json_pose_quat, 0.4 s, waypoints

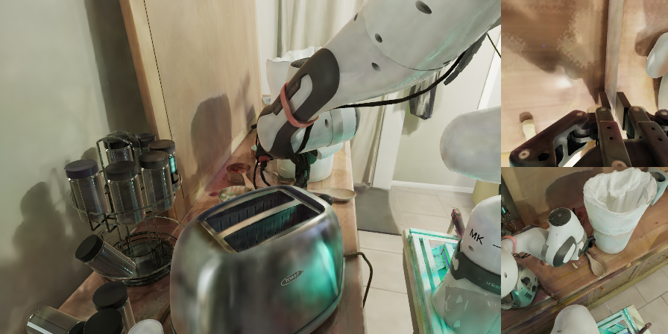R 370 -187 19, 4 -28 -96, 10 -95 29, 13. Camera 272 532 426, 28 -86 -43, -95 -30 -2
{"arm": {"position": [0.370, -0.187, 0.019], "rotation": [0.144, 0.988, 0.052, 0.015], "gripper": 0.013}}

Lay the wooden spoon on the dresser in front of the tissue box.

{"arm": {"position": [0.367, -0.186, 0.016], "rotation": [0.141, 0.989, 0.048, 0.008], "gripper": 0.028}}
